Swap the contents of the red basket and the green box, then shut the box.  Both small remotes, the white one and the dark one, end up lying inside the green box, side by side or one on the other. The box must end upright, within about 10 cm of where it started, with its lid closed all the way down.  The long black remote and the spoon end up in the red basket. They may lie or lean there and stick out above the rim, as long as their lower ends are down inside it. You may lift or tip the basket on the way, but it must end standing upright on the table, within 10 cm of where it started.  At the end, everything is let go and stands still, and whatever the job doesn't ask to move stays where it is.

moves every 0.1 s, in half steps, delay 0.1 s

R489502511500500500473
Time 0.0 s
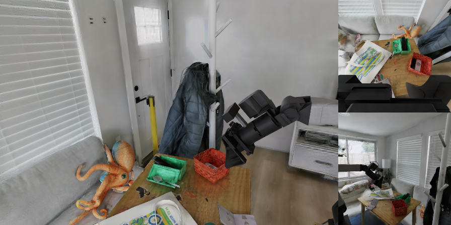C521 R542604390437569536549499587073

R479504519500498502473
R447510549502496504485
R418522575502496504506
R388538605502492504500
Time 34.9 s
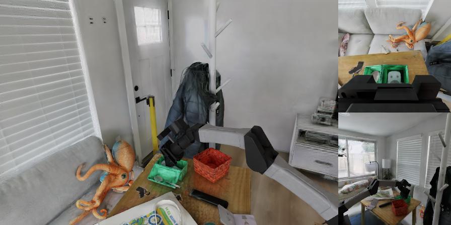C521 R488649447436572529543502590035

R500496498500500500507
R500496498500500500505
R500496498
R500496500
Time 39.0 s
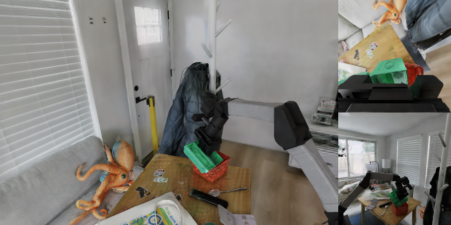C521 R531633442456588517575525562043

R500498500500500498477
R500498500500500498487
R502498500500500498508
hold
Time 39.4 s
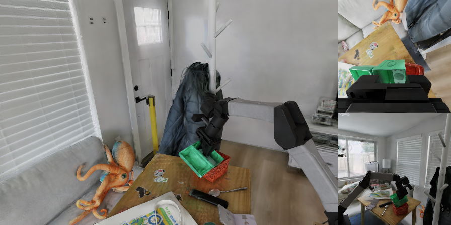C521 R531633442456588517574525562021

hold
hold
R504502500
R506506498
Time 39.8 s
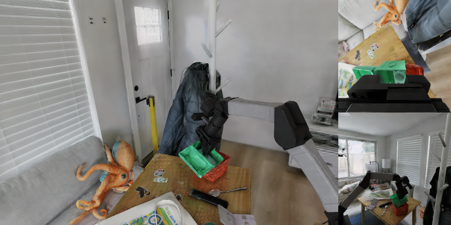C521 R531632443455588518574525562019

R506508498502500498500
R504506500504500502500
R502502502512500507500
R500492506523500515500
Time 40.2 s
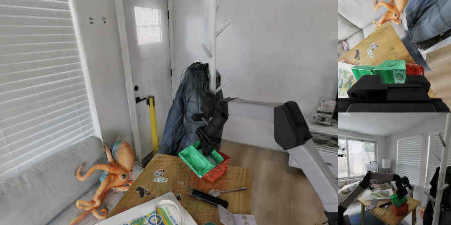C521 R532635441457589516574525562019

R495472516536500524500
R486454529546500531500
R478446539550502537500
R477448546552502537500
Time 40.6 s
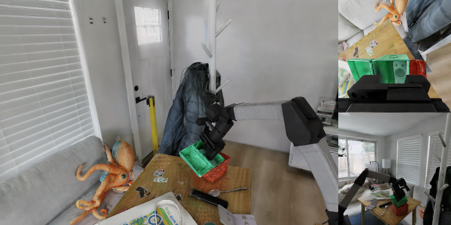C521 R533635439450583525573524564019

R477454544552502537500
R478460541550502535500
R480460541548502535500
R480456541548502535500
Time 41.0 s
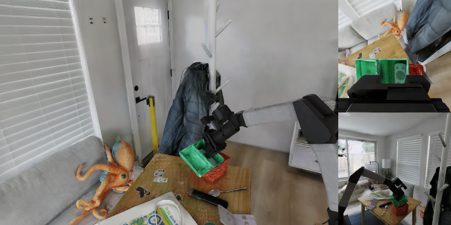C521 R532635441440571538570522568019

R480454539550502535500
R480454535548502535500
R482452535548502535500
R482452535550502535500
